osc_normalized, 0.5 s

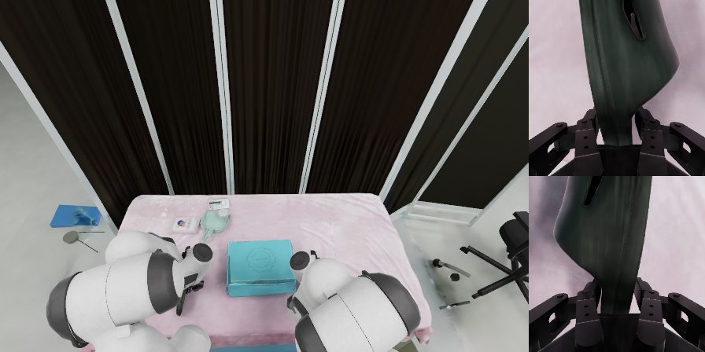R 324 -212 62, 4 -39 -92, 10 -91 39, 38. L 339 351 62, 1 38 -92, 2 -92 -38, 38. Camera -106 48 1165, 70 -2 -71, 0 -100 2

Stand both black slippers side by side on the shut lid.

[0.008, -0.001, 0.001, 0.006, -0.005, -0.006, 1.00, 0.001, -0.002, 0.002, -0.008, 0.004, 0.005, 1.00]
